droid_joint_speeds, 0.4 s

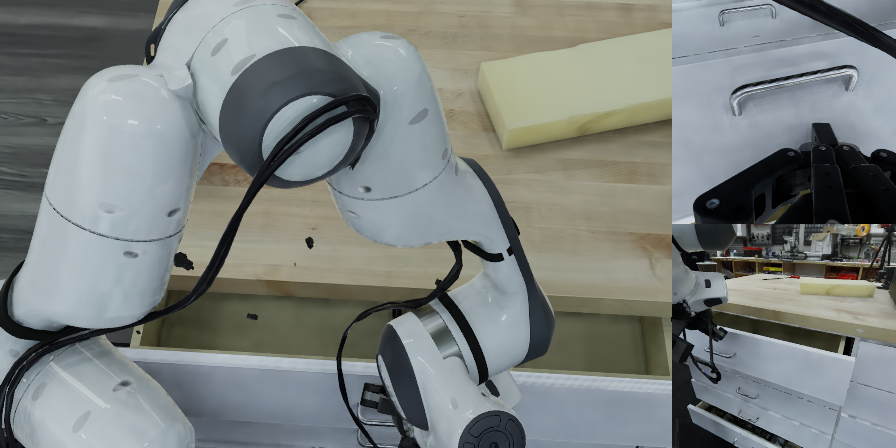R joints -2 28 -29 -147 89 128 -143, 357 -106 108, 34 51 -79, -55 79 27, 1. Camera -206 -460 1298, 48 39 -79, 63 -78 0

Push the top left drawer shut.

[0.11, 0.02, 0.13, 0.10, 0.12, 0.09, 0.14, 1.00]
